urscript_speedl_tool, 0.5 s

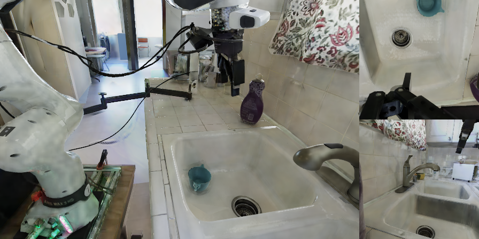R 154 174 533, 19 97 12, -13 -10 99, 87. Camera 433, 1 47 88, 100 -3 0

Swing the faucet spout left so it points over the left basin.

speedl(in_tool([-0.155, -0.299, 0.019, 0.10, -0.19, -0.07]), a=5)
rq_move(0)
